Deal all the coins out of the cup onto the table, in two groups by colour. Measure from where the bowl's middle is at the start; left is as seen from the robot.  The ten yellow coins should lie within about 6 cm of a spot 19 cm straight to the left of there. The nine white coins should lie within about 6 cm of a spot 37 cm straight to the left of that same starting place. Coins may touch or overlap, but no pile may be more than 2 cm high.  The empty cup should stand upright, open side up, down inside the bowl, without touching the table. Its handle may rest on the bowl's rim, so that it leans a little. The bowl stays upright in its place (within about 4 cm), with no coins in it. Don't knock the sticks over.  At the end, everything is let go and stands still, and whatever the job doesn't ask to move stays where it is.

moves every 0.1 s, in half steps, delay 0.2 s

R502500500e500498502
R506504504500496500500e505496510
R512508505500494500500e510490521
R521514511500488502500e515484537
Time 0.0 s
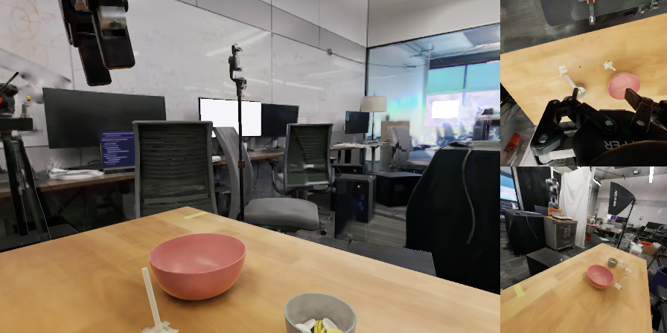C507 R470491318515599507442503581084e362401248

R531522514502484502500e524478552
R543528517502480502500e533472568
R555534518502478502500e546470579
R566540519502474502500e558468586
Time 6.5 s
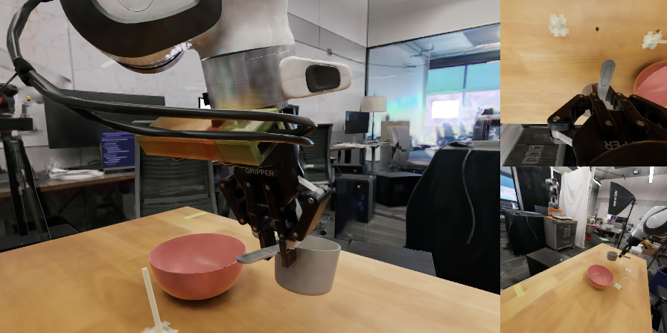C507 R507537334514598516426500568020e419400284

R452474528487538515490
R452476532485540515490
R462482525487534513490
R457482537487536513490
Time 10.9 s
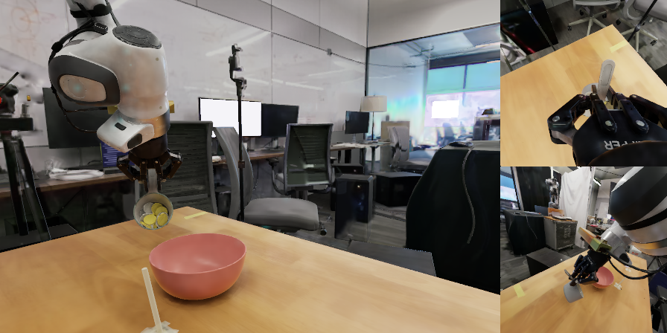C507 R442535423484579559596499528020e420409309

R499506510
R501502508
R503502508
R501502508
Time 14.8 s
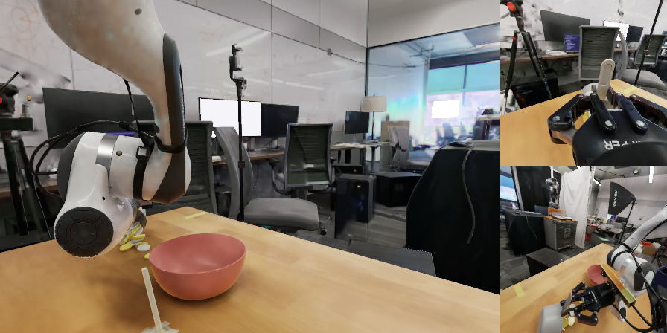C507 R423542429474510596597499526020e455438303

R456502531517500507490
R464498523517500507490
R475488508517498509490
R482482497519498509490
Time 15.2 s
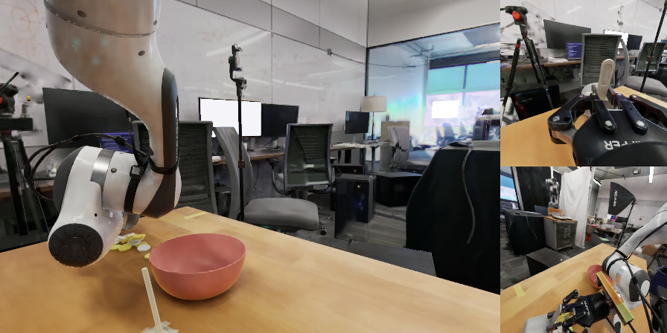C507 R415542436474501597597499526020e456445308

R492472495500490502490
R497466490480484495490
R503460490463478491490
R507454487453472485490
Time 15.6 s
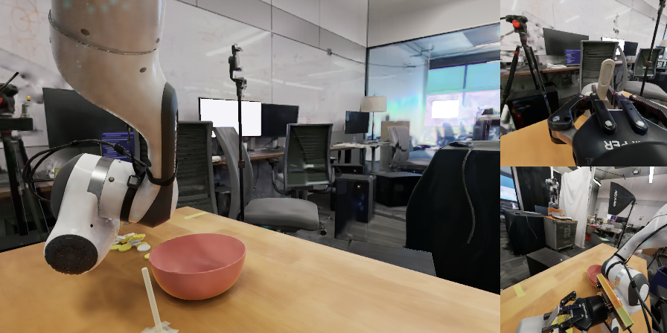C507 R415540438475497597597500525020e456446308

R509452483449468482490
R511456479446466480490
R518462471448466480490
R524470466450464480490
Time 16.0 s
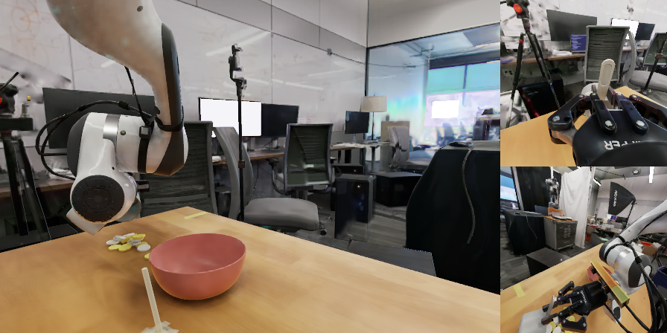C507 R418535438466516593594499534020e452435306

R531474460454464477490
R537478455456462477490
R540476449458462477490
R544476443458462475490
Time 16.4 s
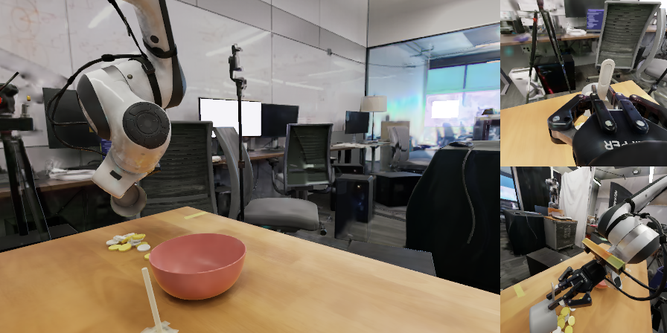C507 R423528435452540578585498553020e442422304

R538474441460462475490
R532474440460462473490
R526478438460462471490
R524482438460464469490
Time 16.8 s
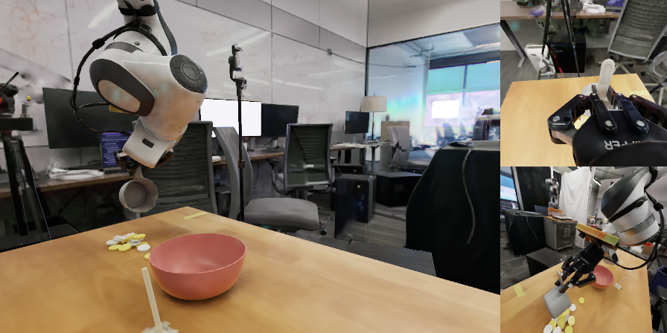C507 R430525431446556563574496567020e435416303

R521488436459466467490
R523490436461466465490
R523494432463468465490
R525498430465468462490
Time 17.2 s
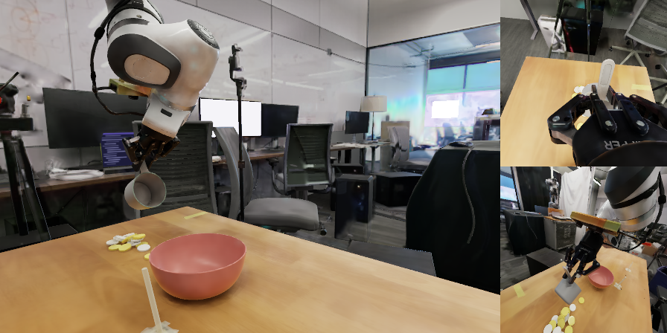C507 R435522425448573544560495580020e429411304

R527502426465468460490
R528504424467468458490
R530506420469468458490
R534508415471468458490
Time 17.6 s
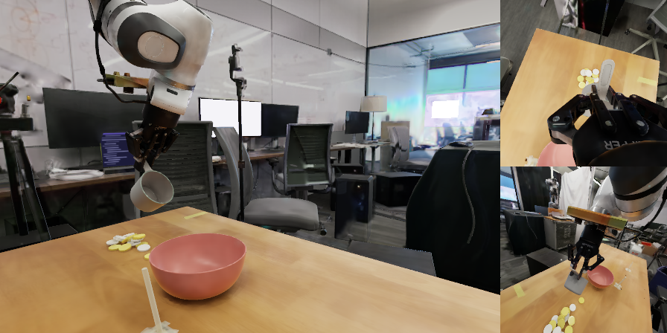C507 R438522419457587526544495589020e424409305

R537510407475468458490
R541514399477466456490
R544516388479466455490
R546518384483462455490
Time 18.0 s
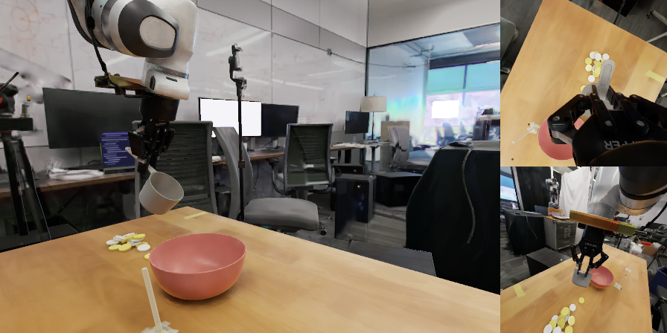C507 R443524411474596511525496597020e419407304

R552518384487460455490
R554520384490460453490
R555520382495460454490
R553520380497458454490
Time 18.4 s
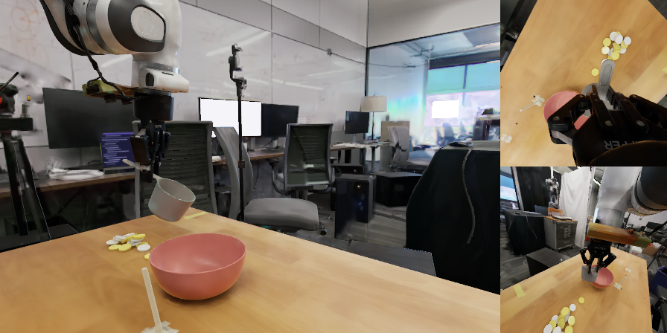C507 R449527401490599503508498600020e415404302

R549520382497460456490
R544518390499464460490
R535514405500470466490
R528514420500474472490
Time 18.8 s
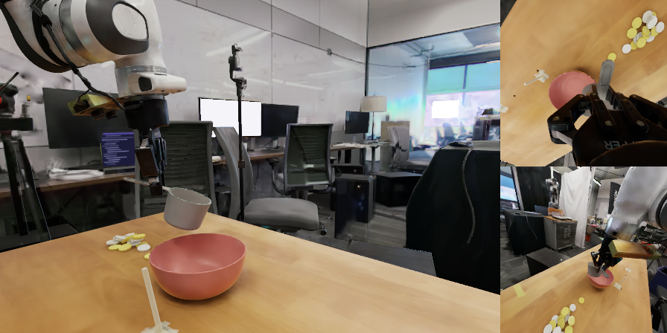C507 R457531388512599504486497599020e410400296

R525514432498480478490
R520514442499484482490
R518512451499488484490
R515510455501492486490
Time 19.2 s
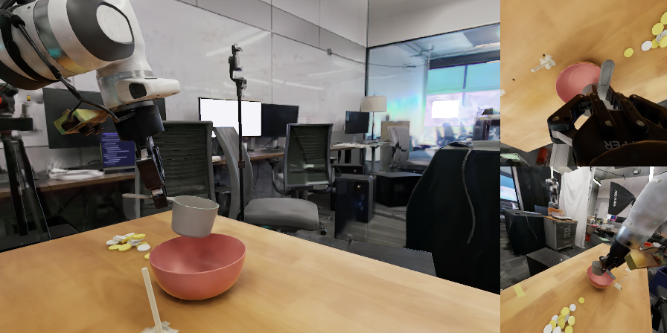C507 R460534381520598507475498597020e408399294

R513508459501494486490
R511506461501494488490
R511506461499496488490
R511506463499496490490
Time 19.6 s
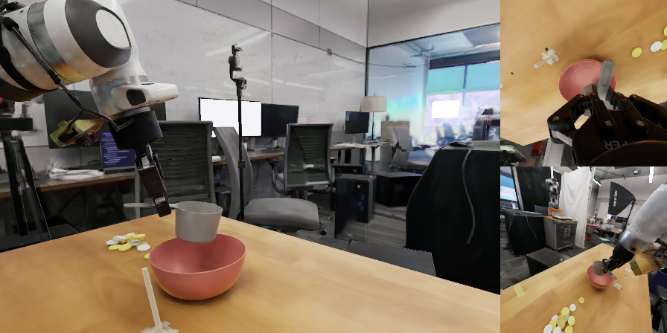C507 R462537378525596510469498595020e409399293

R510502467499498492490
R506500471500500494490
R504498476500500494490
R502498478500502494490
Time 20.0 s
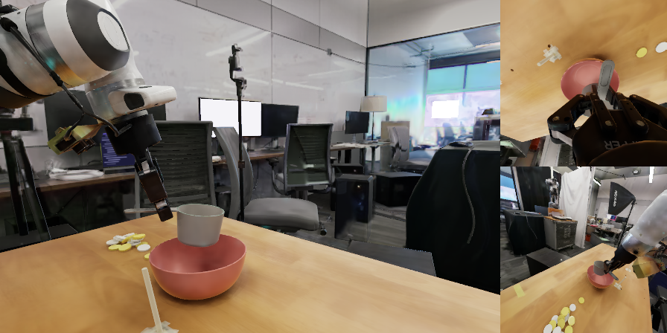C507 R463538376527596511467499594020e409399293

R502498476
R504498476
R503496480
R501494486
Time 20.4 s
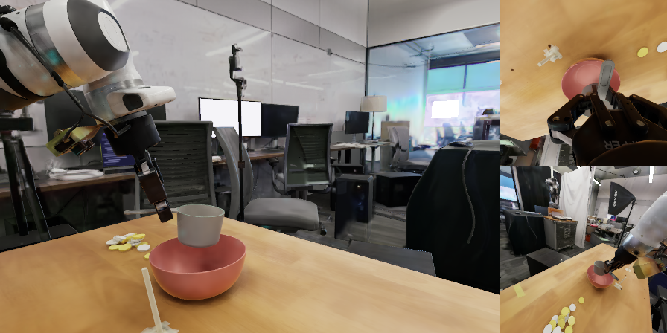C507 R463538375528595511467499594020e409399292

R499494492
R498496498
hold
hold
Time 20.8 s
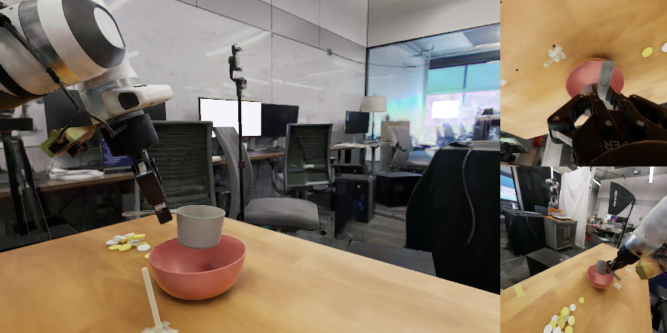C507 R463538373529595510467500595020e408398291

R500502504
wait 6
R504532502
R506562504
R504564504
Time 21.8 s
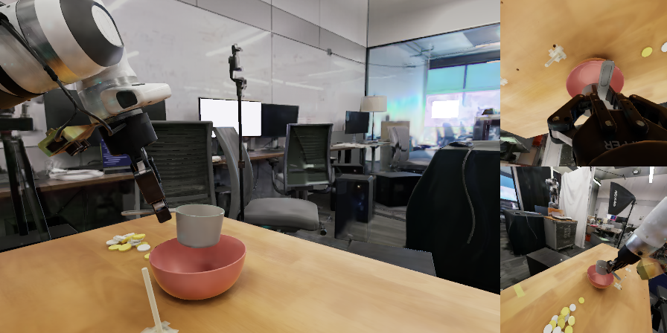C507 R463537373530595510467500595020e408398292

R505576508
R505576514
R505568516
R503560516
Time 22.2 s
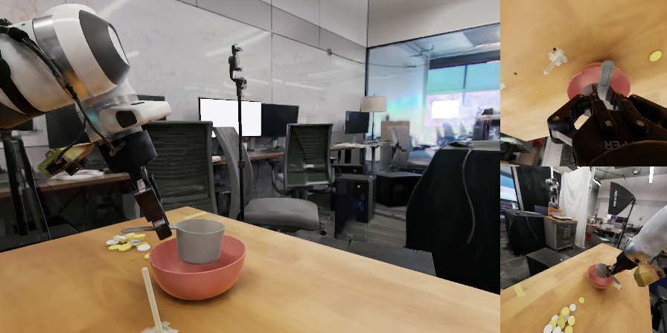C507 R464546371530595510467501594020e414401295

R503546516
R503534514
R503522514
R503516512
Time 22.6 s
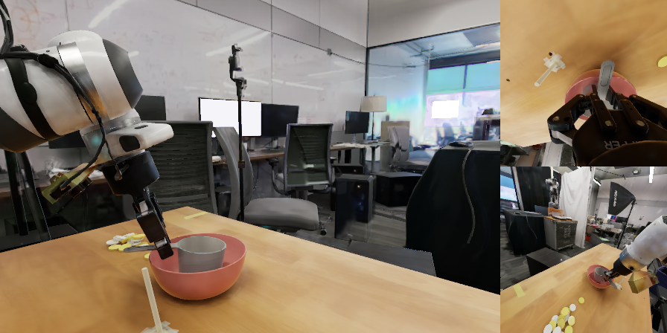C507 R464553372530595510467501595020e419404300

R503510512502498500514
R503508510500498502512
R501506508500500502512
R501504508500500502506
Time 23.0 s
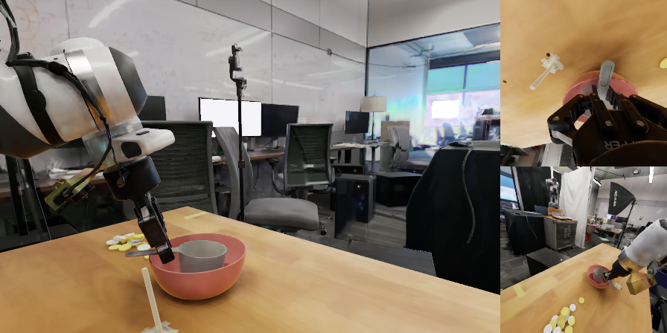C507 R464555372530595510467501594026e420405301

R500490506
R498476506
R496444506500498502507
R494414504500498500507
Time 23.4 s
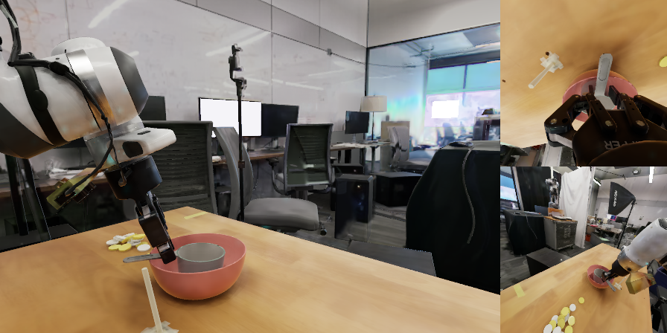C507 R464554373530595510468500595032e420405301

R486392505500498498505
R476384500
R475414486494498496500
R480446475492500497500
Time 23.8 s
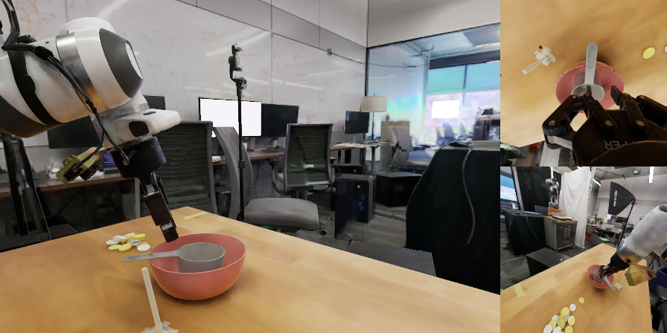C507 R464545379528595513467497594039e416402298

R488476467492500499500
R493494464492500499500
R496500468492500501500
R498498472492500501500
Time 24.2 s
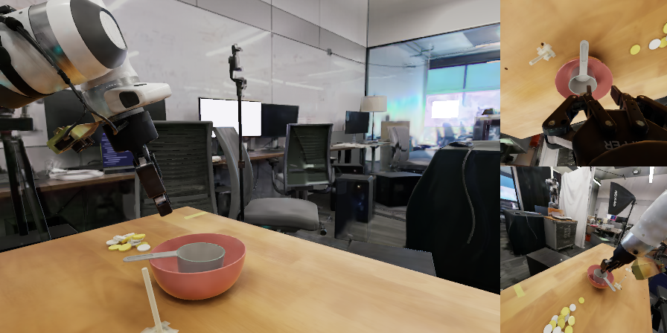C507 R462536380529595513467497594039e409399293

R499494480494500500500
R497492488
R498492494
R498496496
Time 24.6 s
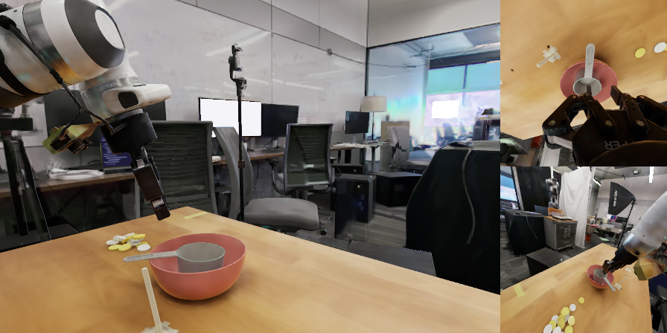C507 R461537377529595511467499594039e408398292

hold
hold
hold
R502502504
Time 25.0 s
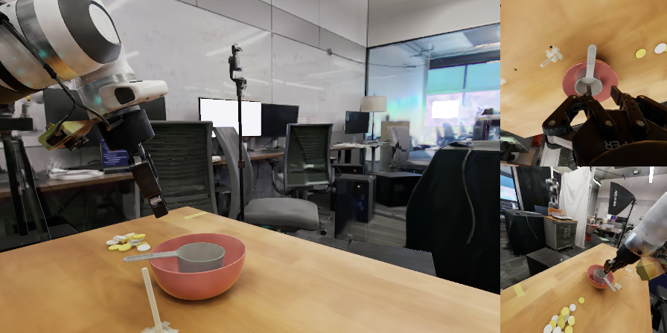C507 R461536376529595510467500594039e407398292

R500502504
R500502504
R500502504
R500502504
R500502504
R499506510498498500500e509504507
R490518529494492500500e524512522
R478534556486482503500e545526543
R464554589480472505500e573544567
R449570622477462508500e601566587
R437578651477458512500e624590599
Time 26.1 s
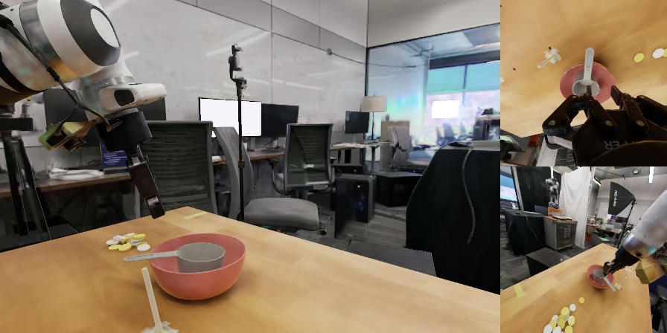C507 R458537379528596508463504593039e409399294

R429578674479456516500e640614604
R426568688483460519500e646636604
R430554692490466523500e645652596
R443538685496474526500e639664584
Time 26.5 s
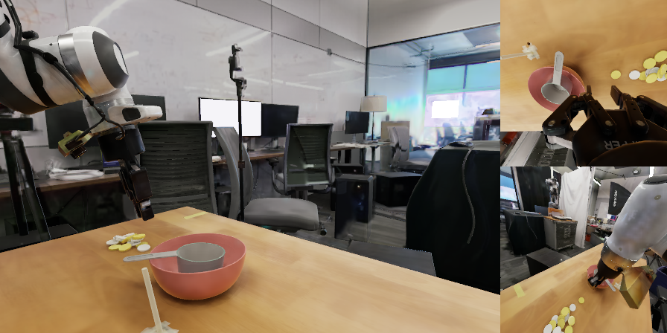C507 R446544397523597501443513581039e420408305

R462526669498482528500e625670569
R487516645500492530500e608666556
R505514618502498528500e589654544
R517516591502502524500e569634533
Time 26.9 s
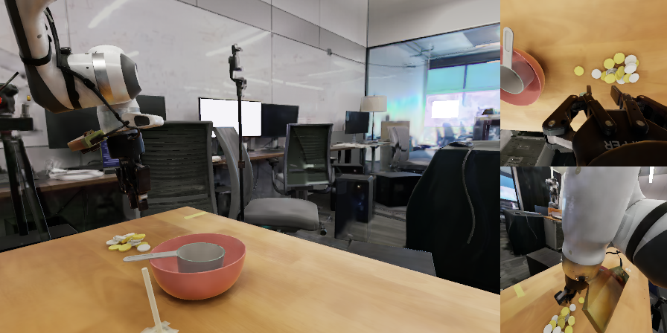C507 R434546420513599499430510571039e436425315

R519520563501504518500e548604525
R513522539501504510500e528572520
R508522523
R503520514
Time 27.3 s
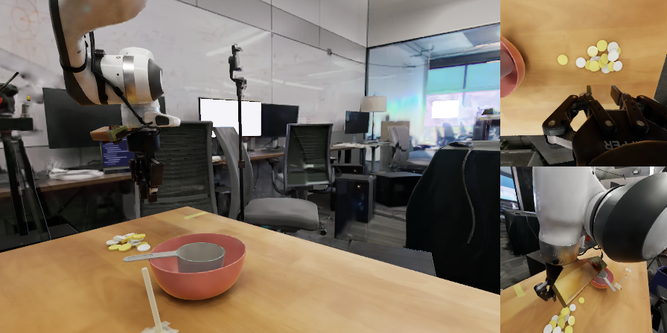C507 R436545433500600500430500571039e446440318

R505518510
R507516508
R507514508
R502512506
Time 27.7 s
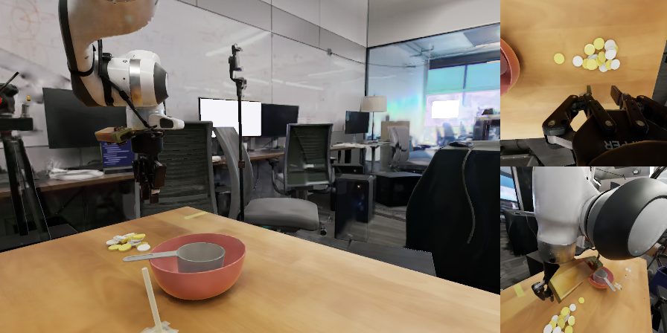C507 R436546434499600500430499571039e447444319

R500508506
R500504504
hold
hold
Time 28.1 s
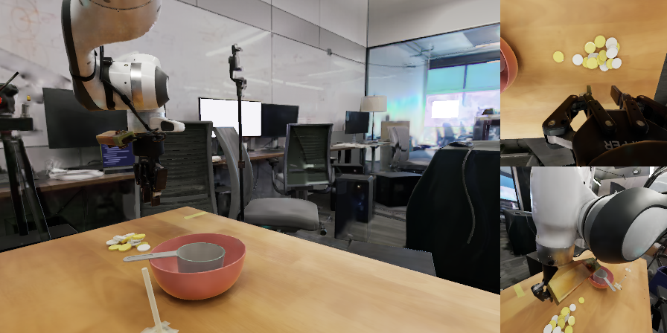C507 R436547435499600500430500571039e448445320

R504500498
R504500496
R504500496
R502500496
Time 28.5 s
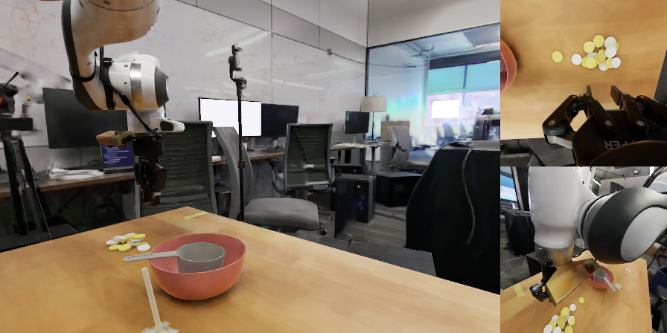C507 R436548435500600500430500572039e447446320

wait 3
R499508490500484500500
R501520482500470500500
R500526470500456500500
R501528460500448502500
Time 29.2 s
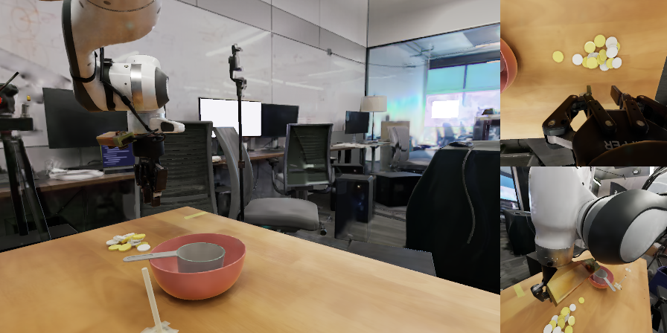C507 R436548434500600499427501569039e448446320

R499526456502446504500
R499524454504444504500
R495522456504444506500
R489520459507444508500
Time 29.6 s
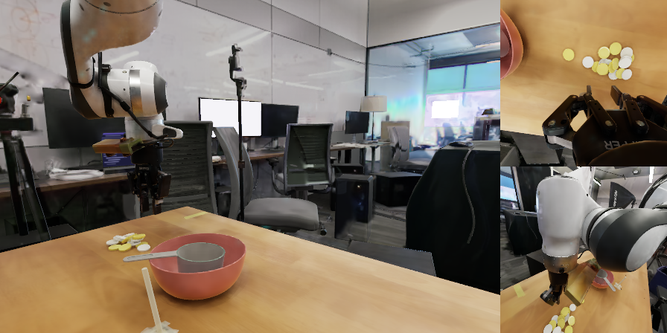C507 R437552429502600497415504552039e449446318

R487518463507444508500
R485518465507444508500
R484522469507444508500
R482526473507444510500
